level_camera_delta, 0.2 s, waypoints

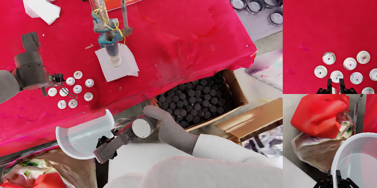R -163 933 39, -69 64 -35, -56 -15 82, 6. L -307 812 278, -8 97 22, 94 0 33, 14. Camera 879, 0 96 28, 100 0 0

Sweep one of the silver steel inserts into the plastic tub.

R501500500501500500494 L493507512502502499499
